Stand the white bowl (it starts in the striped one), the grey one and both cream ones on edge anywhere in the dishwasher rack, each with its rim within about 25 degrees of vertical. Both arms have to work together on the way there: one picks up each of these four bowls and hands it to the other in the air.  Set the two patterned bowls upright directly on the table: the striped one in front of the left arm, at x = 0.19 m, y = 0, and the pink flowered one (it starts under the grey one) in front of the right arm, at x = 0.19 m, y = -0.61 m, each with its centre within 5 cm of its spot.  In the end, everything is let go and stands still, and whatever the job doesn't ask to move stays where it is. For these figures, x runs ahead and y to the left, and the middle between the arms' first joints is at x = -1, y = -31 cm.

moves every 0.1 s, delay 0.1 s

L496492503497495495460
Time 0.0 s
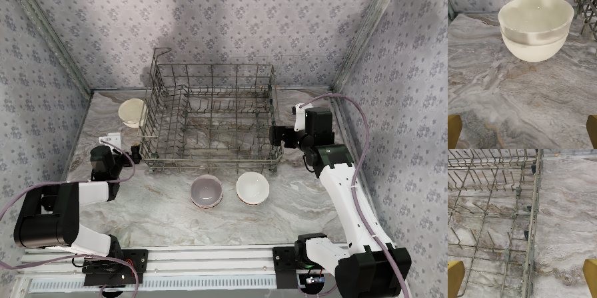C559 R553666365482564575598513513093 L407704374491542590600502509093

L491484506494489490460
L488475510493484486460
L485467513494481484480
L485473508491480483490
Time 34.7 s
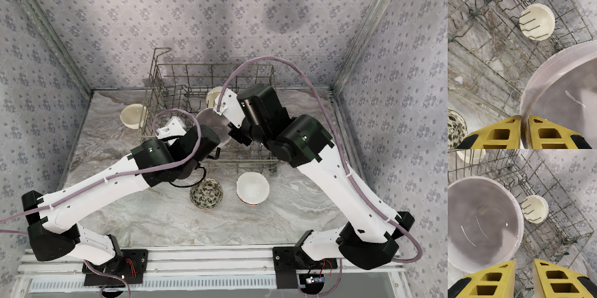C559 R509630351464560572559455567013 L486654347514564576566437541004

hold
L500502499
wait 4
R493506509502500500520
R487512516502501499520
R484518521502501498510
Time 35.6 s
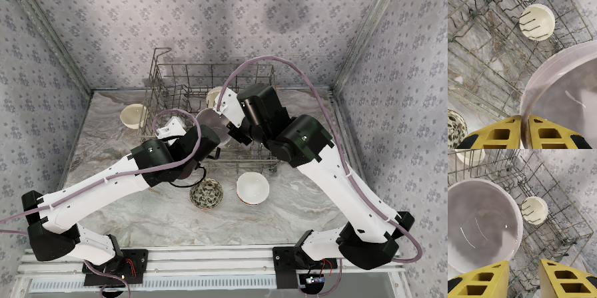C559 R508630352463558573559455567033 L486654347514564576566437541004

R488517517501501497500
R492515516502501497500
R496511515503502498500
R496511515502502498500
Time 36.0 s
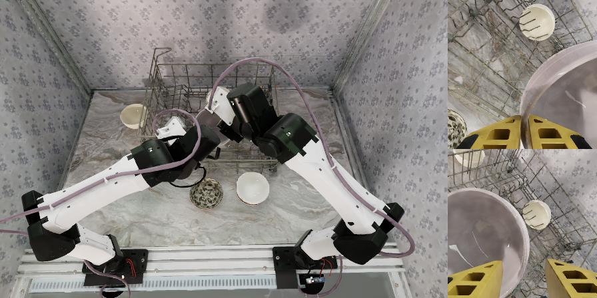C559 R504634356463558573559455567033 L486654347514564576566437541004

R497513515501502497500
R499513514501501497500
R500512512501501497500
R501512512501501497500
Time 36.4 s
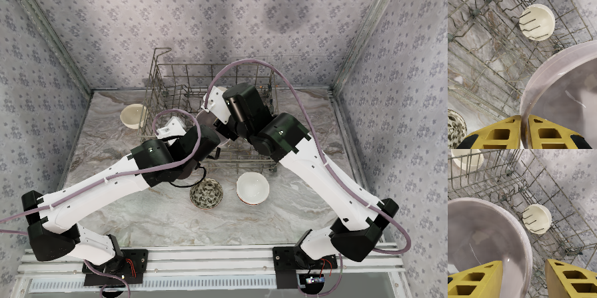C559 R502636359463557573559454566033 L486654347514564576566437541004

R500512513501501497500
R500513512500501496500
R501512509500501496500
R503510507500501497500
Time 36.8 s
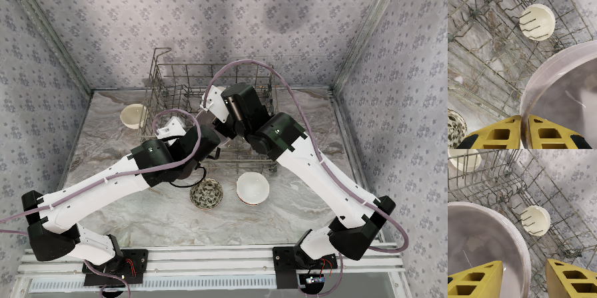C559 R500638361463557574559453566033 L486654347514564576566437541004

R504507505500501497500
R504507505500501497500
R505507504500501497500
R504507504500501497500
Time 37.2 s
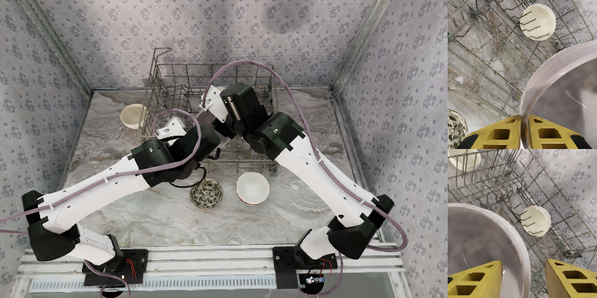C559 R501638362463557574559453565033 L486654347514564576566437541004

R503505503
R502502502
hold
hold
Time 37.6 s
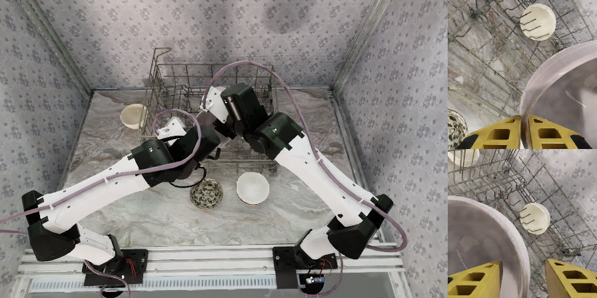C559 R501639362465557574558452565033 L486654347514564576566437541004

hold
hold
R500501500500500500466
R500500500500500500466
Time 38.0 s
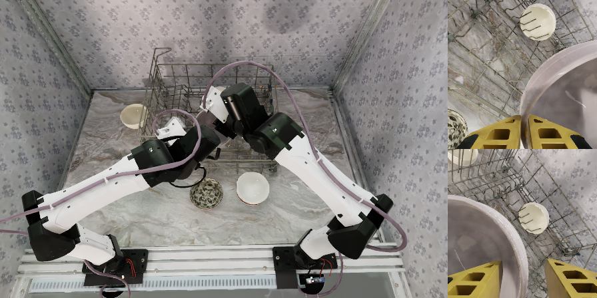C559 R501639362465557574558451565012 L486654347514564576566437541004

R500500500500500500488
R500501498499499499493 L498500499
R500501498499499499493 L498500500
R500501498499499499493 L498500499
R500501498 L498500499
R500501498 L498500500
R500501498 L498500500
R500501498
R500501498
R500501498
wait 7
L498500499500501502532
L498500500500501502532
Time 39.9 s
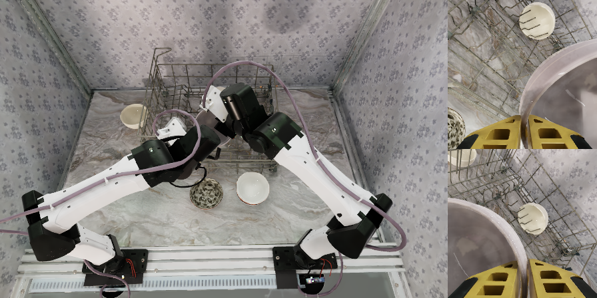C559 R502640363466558574558451565007 L487654347514564576567437540013

R500497500 L499500500500500500521
R496487504504501507494
R495483505505502508494 L500499500499498497500
R495483505505502508494 L500499500499498497500
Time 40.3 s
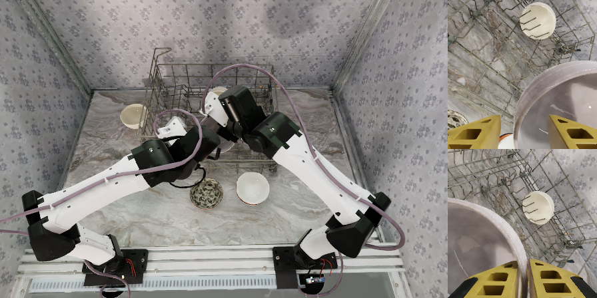C559 R503644361469563571554450568007 L486654347514564575569439539034

R495483505505502508494 L499494494499498497500
R495484505505502508494 L499489488500498497500
R496485504505501507494 L498483479498499497500
R497488503504501505494 L497480471497499498500
R504494515506499500494 L504491466493499498500
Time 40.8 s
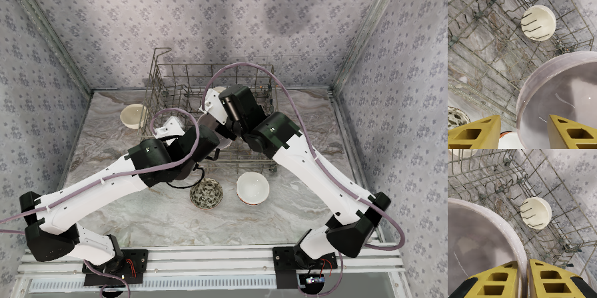C559 R501641363467559573557451566007 L486650343514565575567438541034

R511500527508497495494 L509506465489499499500
R512503524507497494494 L507514475490498501500
R512511529509494489494 L512525481488498502500
R509517532510491485494 L518533483486499503500
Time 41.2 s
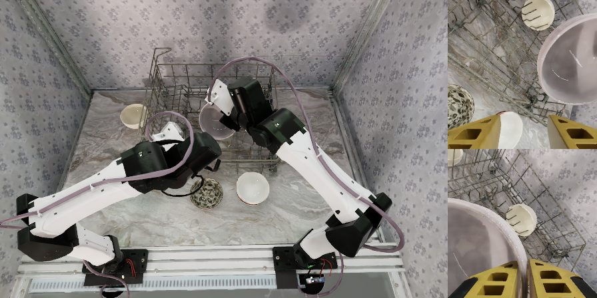C559 R506638371468553579559446560007 L487647336515568572565438545034

R506518529509491485494 L520533484487500502500
R508518535511491483494 L523535482484501501500
R507520539512490482494 L524535480483502500500
R503522532509491484494 L521530483485502500500
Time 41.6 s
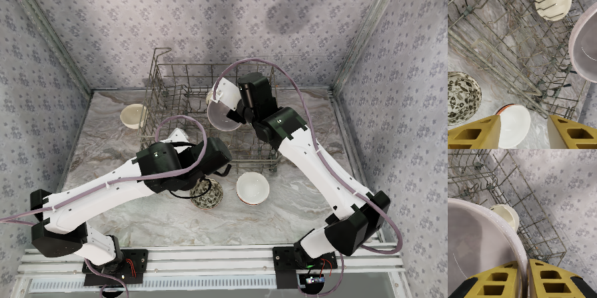C559 R510639380469546583548433556007 L491654334513575565565443551034

R504523534510491483494 L522533481484502501500
R504521536512489481494 L524534479482502500500
R507521541514488480494 L527537477480502500500
R510523545516489478494 L528540475479502501500
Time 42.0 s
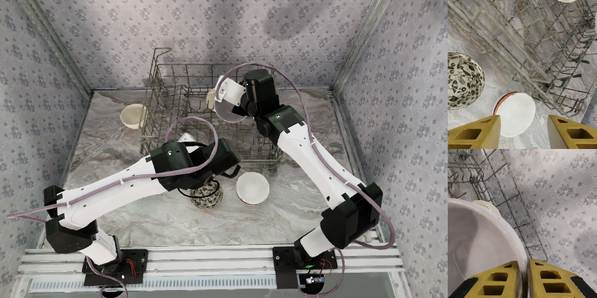C559 R513642390470540586536421550007 L496660331515581557564449557034

R510523545516488478494 L527541474478502501500
R507521544517487478494 L527541473478502501500
R507519545518487478494 L526542472478502501500
R508518545518487478494 L527542471478501501500
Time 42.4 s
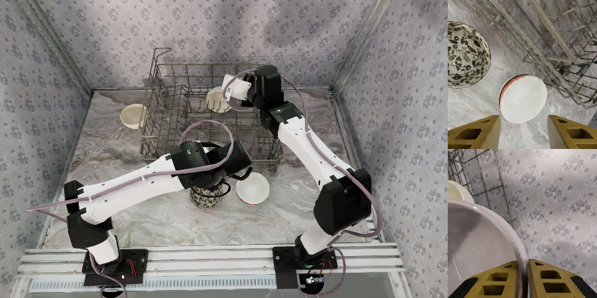C559 R519646404470532590518409538007 L503668328515589544564457564034

R503516532513490483494 L521534475482501501500
R503516531512490483494 L520533475483501501500
R502513530513490484494 L519532476484501501500
R503512532513490485494 L520532477484501501500
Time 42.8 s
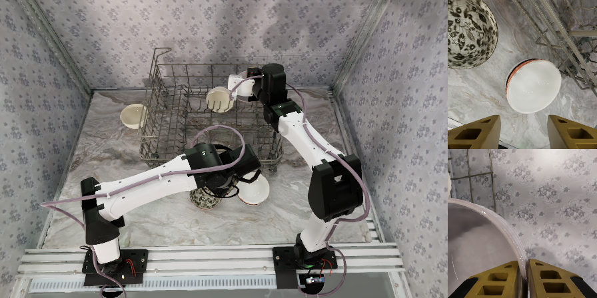C559 R522650414467526591503404528007 L508675325516593533564465568034

R505514529511492487494 L518533479486501501500
R503510523510493490494 L515530482488501501500
R499506517510494492494 L513527484490501500500
R497505514509494493494 L512527485491501501500
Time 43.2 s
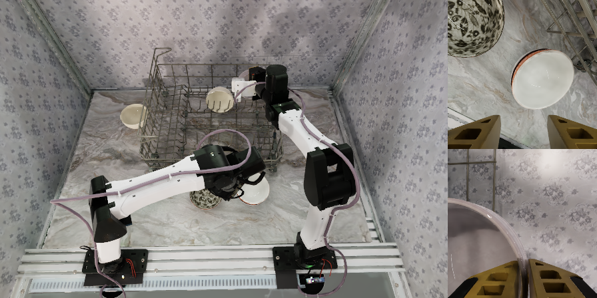C559 R524656421465523591493403522007 L510679323516595527564469570034

R497506512507495494494 L511528486491501501500
R500510511505496494494 L510530487491501502500
R501512511504497494494 L509531487491501503500
R501513511504497494494 L509530487492501503500
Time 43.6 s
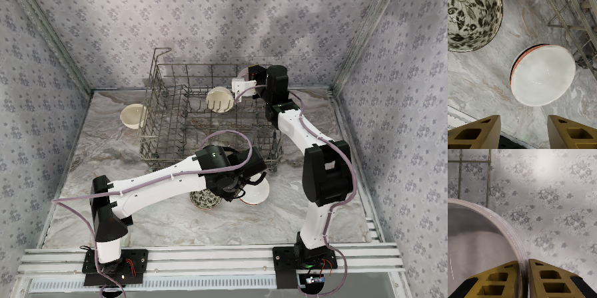C559 R524656423463519591491402517007 L512680322517595525564470571034

R501515511504497494494 L508530487492501503500
R500513509503497495494 L507528487492501502500
R499511507502497495494 L506526487492501502500
R499510505502498496494 L506525487493501503500
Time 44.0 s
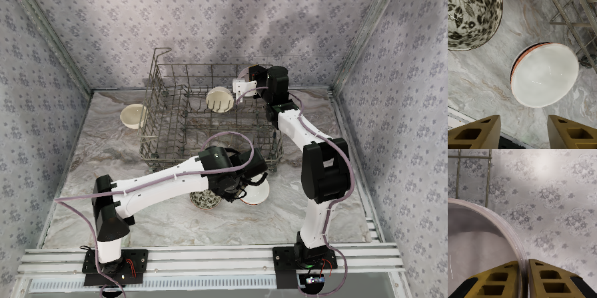C559 R525657424463518591489402515007 L512682322517595524564470571034

R499509505501498496494 L506523488493501503500
R499510505501498496494 L505523488493500503500
R499511505500498496494 L505523488493500503500
R499510504500499496494 L505519489494501502500
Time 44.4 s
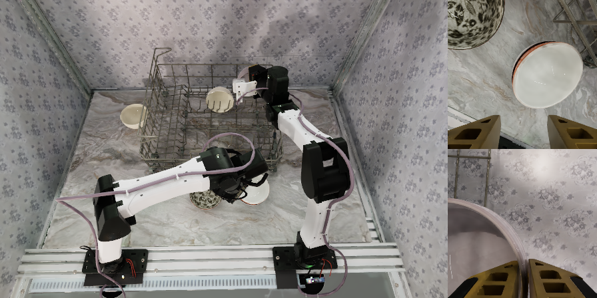C559 R524658425462518591488402514007 L513685321516596522564473572034

R500505503 L503512491496501501500
L502505495
R500496500
R500496500
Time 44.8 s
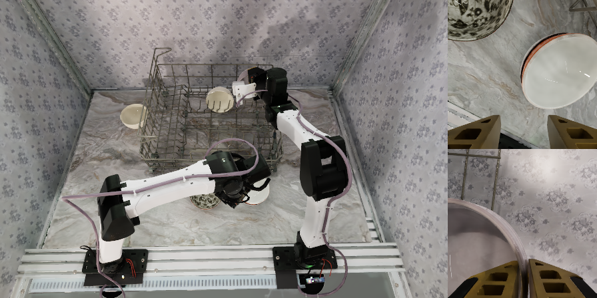C559 R524660425462519591485402514007 L514688319515597518565476572034

R500496500
R500497500
R500497500
hold
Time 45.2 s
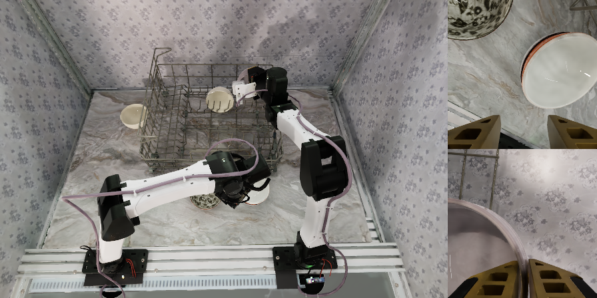C559 R524660425462519591485402514007 L514688319515597518565476572034

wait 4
R500513500500501502494 L503509502
R500527500499502503494 L507518502502500501500
R500540498498502503494 L511526503503500502500
R501558495495502503494 L514530504504500502500
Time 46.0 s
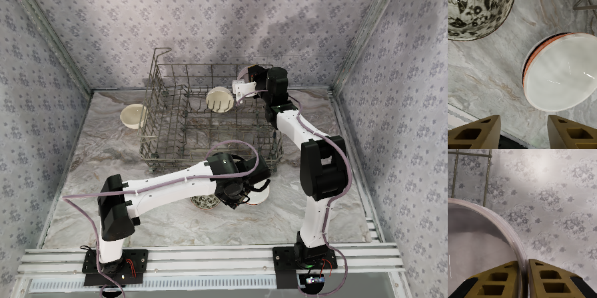C559 R524659426462514591486401509007 L515692319515597518566477572034

R501564496493502502494 L512530507505499502500
R501556497494502502494 L509525510505499501500
R501543498496502502494 L507519511505498500500
R501528497497502502494 L506512510505498500500
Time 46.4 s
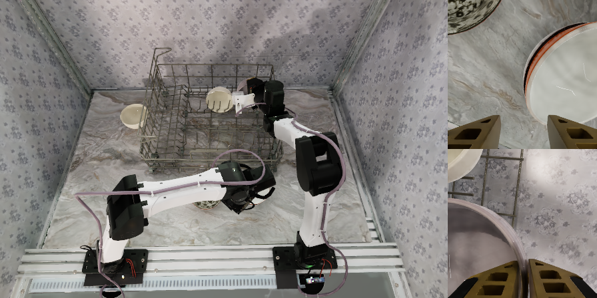C559 R524675425462518591486402514007 L518701319513597518567477571034

R501525498496502502494 L504511510505498500500
R501527499494502502494 L503511510504499501500
R502531500492502502494 L501511509504499501500
R502533500491502502494 L501511509504499501500
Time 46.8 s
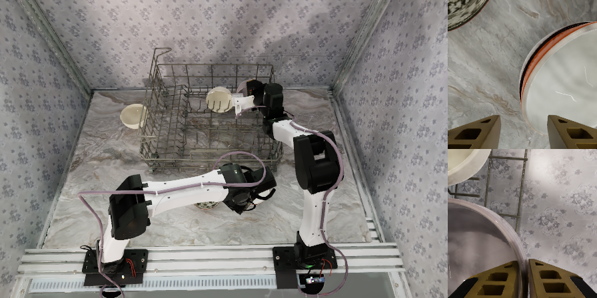C559 R524677426462518591487402514007 L519703319514597519566476571034

R501531500491502502494 L500510509504499501500
R501528500491502502494 L501509509504499501500
R501526500491502502494 L501510510503499502500
R502524500491502501494 L500509510503499502500
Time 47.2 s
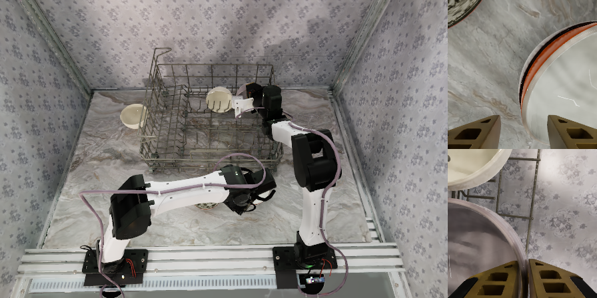C559 R524681426462520590487402517007 L520706320514597520566476571034

R502521500492502501494 L499507509503499502500
R502519499492502501494 L499503508503499501500
R502519499492502501494 L499502508503499501500
R502520499492502501494 L498502508503499502500
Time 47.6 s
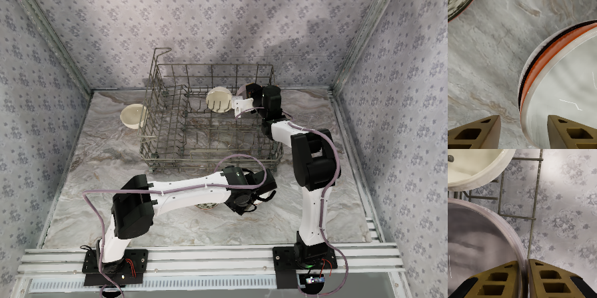C559 R524681427462521590487402517007 L520707320514597520566476571034

R502520499492502501494 L497503508503499502500
R502519498493502501494 L498502507503499502500
R502515498495501500494 L499501505
R501512498496501500494 L500500503
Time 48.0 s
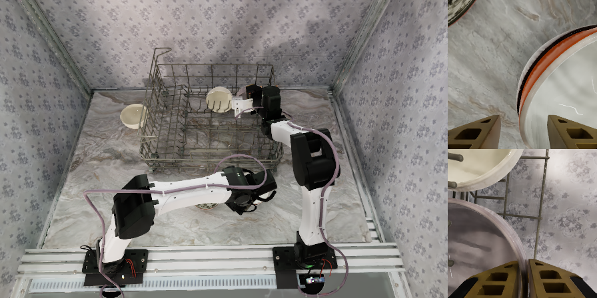C559 R524683427463523590489403520007 L520708321512597522566476571034

R501511498496500500494 L501499502
R500511498496500500494 L501498501
R500511497496500499494 L502498501
R500510497496500499494 L502498500
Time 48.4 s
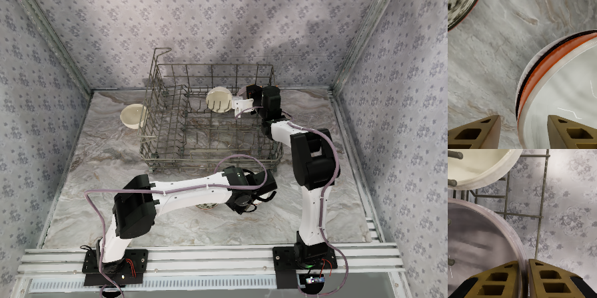C559 R525684427464524590489403521007 L520708322512597523566475571034

R499510497497500499494 L502498500
R499510497497499499494 L502498501
R499509497497499499494 L502498500
R500509497497499499494 L502498500
R499509497497499499494 L501498500
R499509497497499499494
R499509497497499499494
R499508498
R499507498
R499505498
R499503498
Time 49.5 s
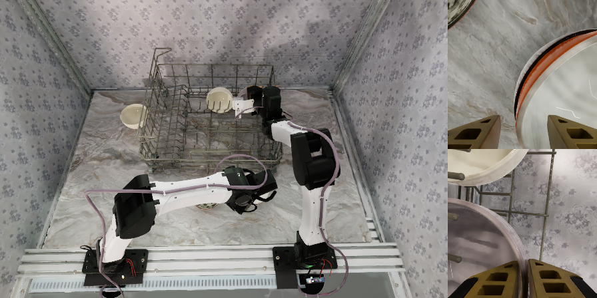C559 R526685427464526590489403523007 L520708322512597523566475571034

R499502499
R499502499
R499501499
R499501499
R499501499
R499501499
R499501499
R499501499
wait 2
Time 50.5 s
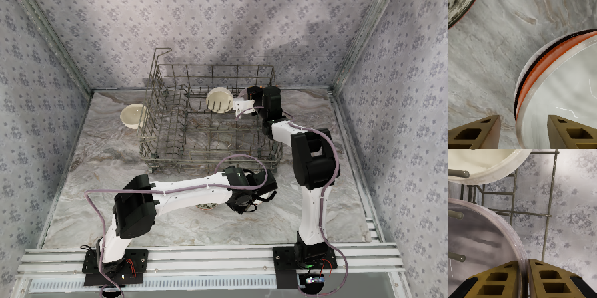C559 R526686427464526590488404524007 L520708322512597523566475571034

hold
hold
L501499500500500499466
L501499500500500499466
L500499500500500499487
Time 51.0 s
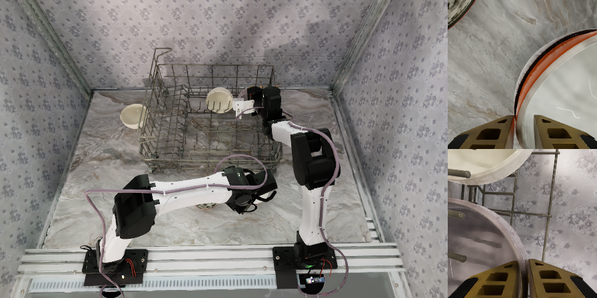C559 R526686427464526590488404524007 L520708321512597523566475571006

L500500500500500500495
L500500500500500500495
L500500500500500500495
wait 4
L500497496
L500494492
L500491489
L500487488
L500488488
L500488490
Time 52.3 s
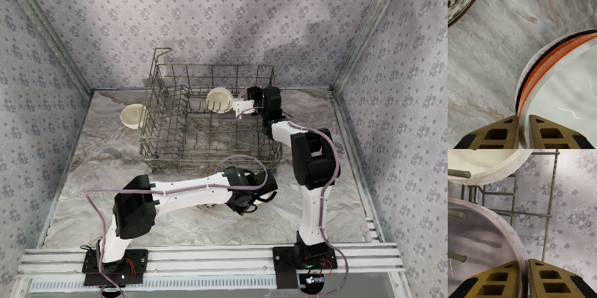C559 R526686427464526590488404524007 L520708320512597523566475571006

L499488493
L498488494
L498488495
L498488495
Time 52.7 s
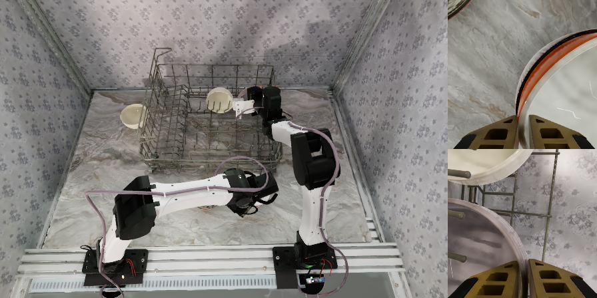C559 R526686427464526590488404524007 L520708320512597523566475571006

L498488496
L499489497
L500491499
L501493501
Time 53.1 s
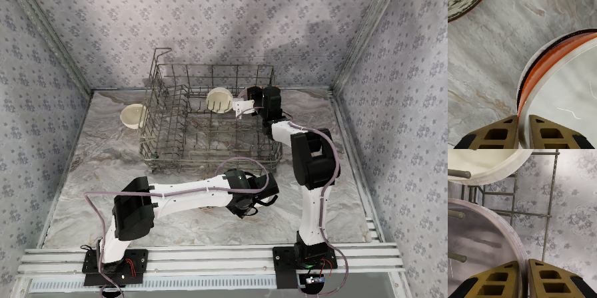C559 R526686427464526589488404524007 L520706318511597522566476571006

L501497502
L501499503
L501500503
L501500503
L501500503
L501500503
L501500502
L501500502
L501500502
hold
R500500500500500500514
R500500500500500500508
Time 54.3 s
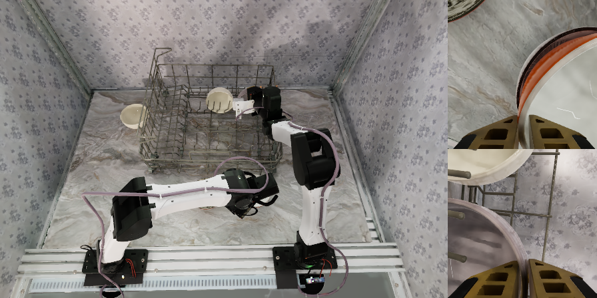C559 R525686427463526589488404524008 L520705318512597522566476571006

R501499500500501500505
R503496503
R503495503502503500500
R503495503502503500500
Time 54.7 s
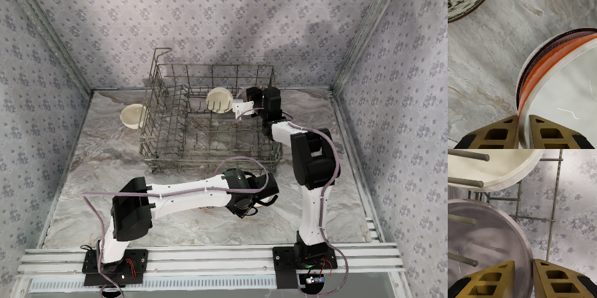C559 R525687426462528588488404525014 L520705318511597523566476571006

R503495503502503500500
R504495503502503500500
R504495503502503500500
R509491491
R512487479
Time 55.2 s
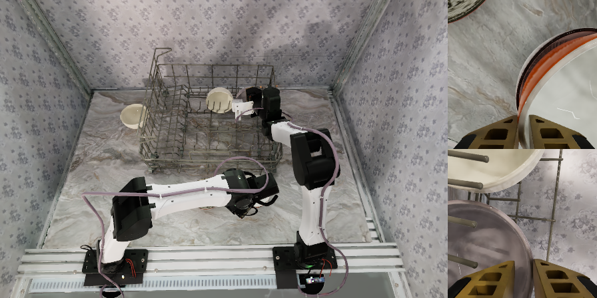C559 R525687426463527589488404525014 L520705318511597523566476571006

R512480466499502503500
R510473461496503505500
R508462464496504507500
R501454459493505511500 L500489498
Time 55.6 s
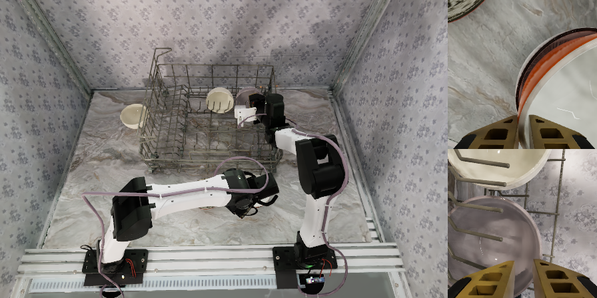C559 R528684415464531588492405530013 L520705318512597523566475571006

R495453453489506513500 L500478497
R490456449484507515500 L496460498
R490460449482508516500 L489449498500500501495
R492467451479509516500 L474446494503500502495
